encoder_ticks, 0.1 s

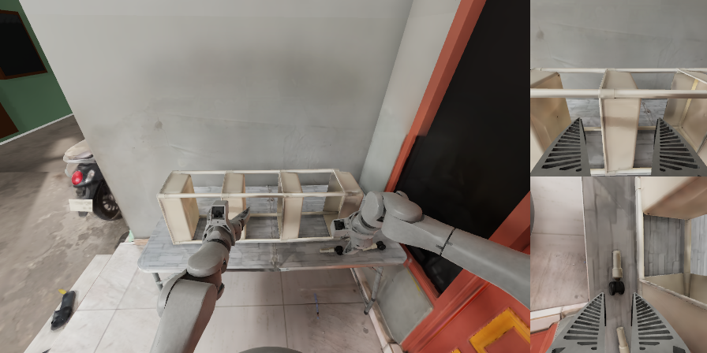R joints -19 -54 -51 -102 -28 -38 61, 580 -293 67, 37 -1 -93, 93 -1 37, 44. L joints 66 -2 14 -125 1 39 13, 611 135 219, 94 -1 -34, 0 -100 1, 119. Base. Camera 41 24 733, 84 -1 -55, -1 -100 1
1832,1433,1473,891,1726,1616,2739,44,2797,2024,2203,630,2062,2489,2192,119,0,0,2048

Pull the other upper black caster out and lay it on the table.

1835,1417,1473,863,1728,1602,2750,46,2807,2025,2207,598,2064,2512,2194,120,0,0,2048
